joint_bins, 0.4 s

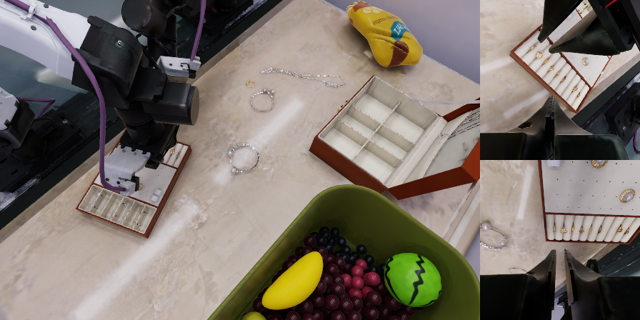R joints 34 95 64 -58 3 101, 231 -115 77, 4 -3 -100, -92 -40 -3, 11. L joints -72 95 39 21 -19 -47, 160 -80 64, 55 -63 -56, -42 -78 46, 0. Camera 543 -255 622, -30 34 -89, 75 66 0

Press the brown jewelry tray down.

124 133 125 132 122 129 31 132 136 129 135 141 128 0
